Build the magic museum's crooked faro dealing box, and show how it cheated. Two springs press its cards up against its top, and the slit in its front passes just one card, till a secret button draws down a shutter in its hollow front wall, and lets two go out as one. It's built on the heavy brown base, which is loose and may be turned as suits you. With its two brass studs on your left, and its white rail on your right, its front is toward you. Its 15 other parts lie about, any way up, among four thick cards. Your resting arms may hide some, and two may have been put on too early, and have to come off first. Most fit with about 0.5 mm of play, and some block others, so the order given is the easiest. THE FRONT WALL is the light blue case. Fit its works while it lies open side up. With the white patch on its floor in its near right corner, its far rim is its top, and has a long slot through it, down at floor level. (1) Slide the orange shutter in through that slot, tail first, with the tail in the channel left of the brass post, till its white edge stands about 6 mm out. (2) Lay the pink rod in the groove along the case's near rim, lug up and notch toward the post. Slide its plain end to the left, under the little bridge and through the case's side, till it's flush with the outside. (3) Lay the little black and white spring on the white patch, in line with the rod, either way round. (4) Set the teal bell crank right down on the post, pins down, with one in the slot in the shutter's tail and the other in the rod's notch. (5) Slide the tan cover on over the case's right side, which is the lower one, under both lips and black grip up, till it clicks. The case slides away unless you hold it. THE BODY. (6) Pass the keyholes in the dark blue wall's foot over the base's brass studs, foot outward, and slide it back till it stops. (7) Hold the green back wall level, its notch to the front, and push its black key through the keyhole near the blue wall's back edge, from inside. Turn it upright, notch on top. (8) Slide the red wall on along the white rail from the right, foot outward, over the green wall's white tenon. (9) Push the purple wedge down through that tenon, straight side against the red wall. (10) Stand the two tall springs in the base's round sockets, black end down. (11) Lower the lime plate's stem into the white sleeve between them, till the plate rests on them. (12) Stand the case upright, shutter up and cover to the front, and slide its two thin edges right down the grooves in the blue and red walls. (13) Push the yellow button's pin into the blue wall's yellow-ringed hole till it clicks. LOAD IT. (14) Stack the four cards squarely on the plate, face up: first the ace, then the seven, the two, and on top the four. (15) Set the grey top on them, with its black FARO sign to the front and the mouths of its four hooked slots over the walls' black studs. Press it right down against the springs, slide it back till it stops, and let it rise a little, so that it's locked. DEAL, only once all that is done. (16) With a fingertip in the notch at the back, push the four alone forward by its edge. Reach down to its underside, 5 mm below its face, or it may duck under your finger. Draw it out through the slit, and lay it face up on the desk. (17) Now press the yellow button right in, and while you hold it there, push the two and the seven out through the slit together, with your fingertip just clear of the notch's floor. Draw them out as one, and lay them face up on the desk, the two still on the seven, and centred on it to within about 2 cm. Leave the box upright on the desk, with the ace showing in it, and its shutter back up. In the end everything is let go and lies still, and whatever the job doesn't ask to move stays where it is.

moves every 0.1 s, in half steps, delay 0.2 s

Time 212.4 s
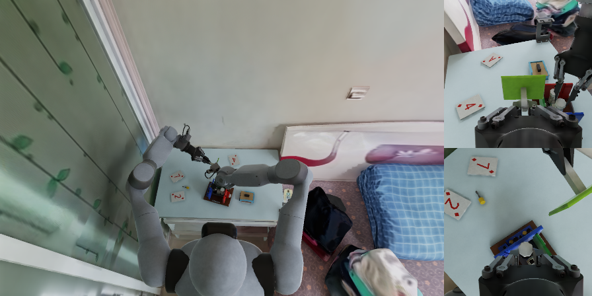C555 R479825403476593527575500567025e565699358 L475800429572567481472502404010e407721359

hold
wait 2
R502506500
R500510498502500501490
R500508498
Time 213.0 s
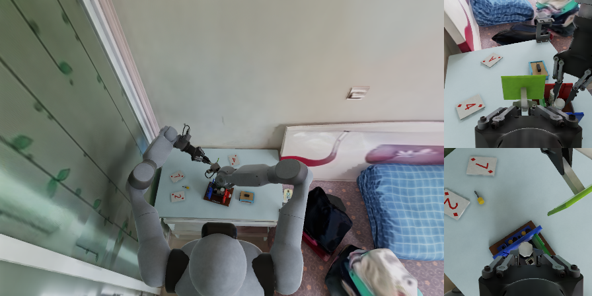C555 R480825403477593527575499567025e566700358 L475800429572567481472502404010e407721359

R501510496
R502512500
R502510500e513518501
R500508500e513520501
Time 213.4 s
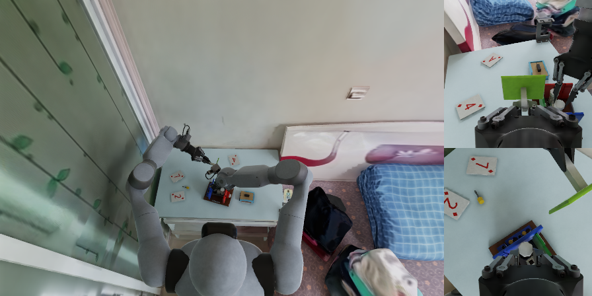C555 R480827403476593528575499567025e566702358 L475800429572567481472502404010e407721359

R498508500
R498508500
R500506500
R500506500
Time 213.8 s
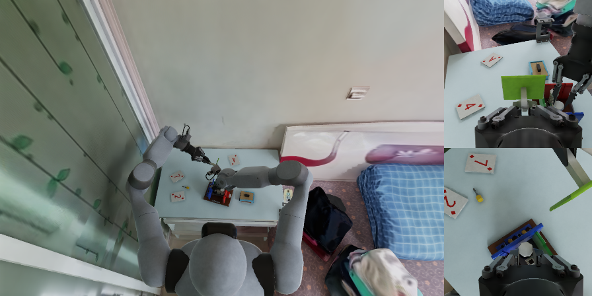C555 R480829403476593528575499567025e567704359 L475800429572567481472502404010e407721359

R500508500
R500508500
R498508499
R498510499e506516501
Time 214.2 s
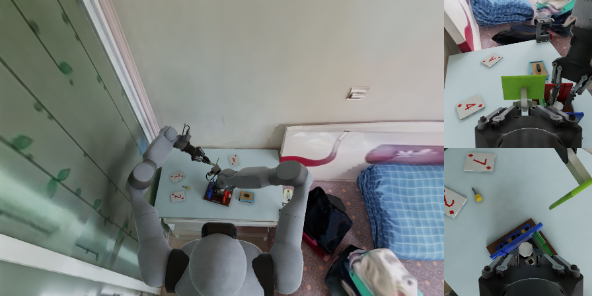C555 R480830403476593528575499566025e567706359 L475800429572567481472502404010e407721359

R497510497e506518501
R497506497
hold
hold
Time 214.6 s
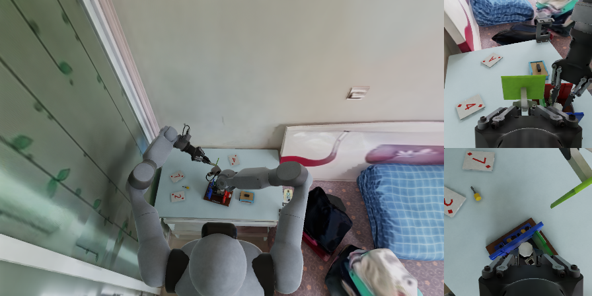C555 R480831403476593528575499566025e568707359 L475800429572567481472502404010e407721359

hold
R500500498500500502514
R500500498500500502509
R500502498500500500506
R500500500
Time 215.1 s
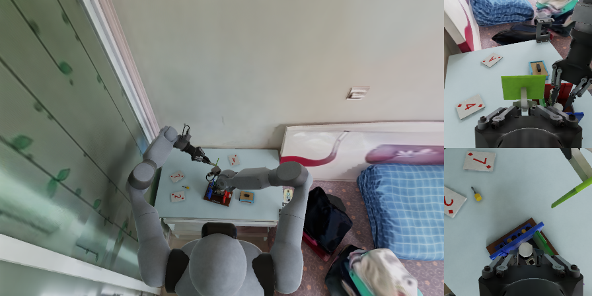C555 R480831403476593528575499566033e568708359 L475800429572567481472502404010e407721359

hold
hold
R503484497
R507470494
R510452498511494502500
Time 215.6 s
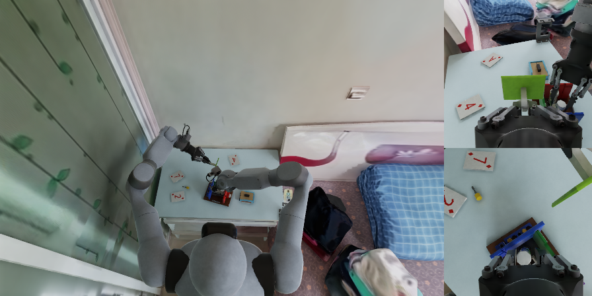C555 R480831402476593528575499567033e569706358 L475800429572567481472502404010e407721359

R510444500519488502500
R511460502525484502540
R506478509530480503540
R509490504529480501531
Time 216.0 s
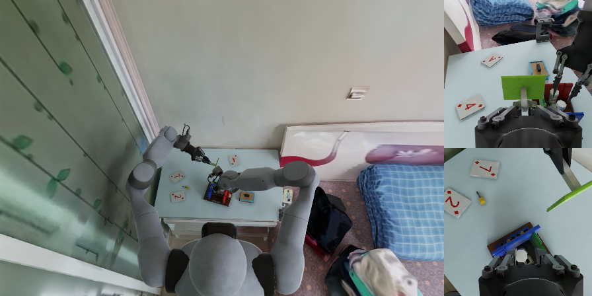C555 R481821404472588538569491571045e574702356 L475800429572567481472502404010e407721359

R508488506531480501512e533514490
R508488506531480501500e533518490
R507492502529482501500
R505492505531482499500
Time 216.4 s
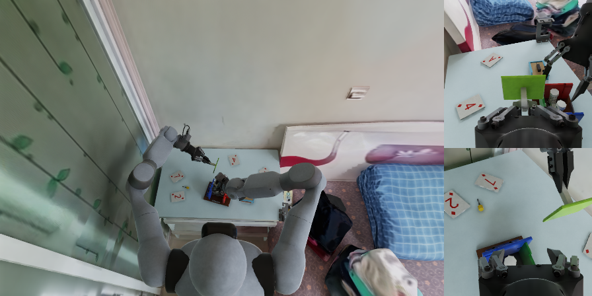C555 R483818407464577553558474577075e579703354 L475800429572567481472502404010e407721359

R508492506531484499500
R510494506530484497500
R510494506532486496500e514524499
R508492506532486496500e513530501
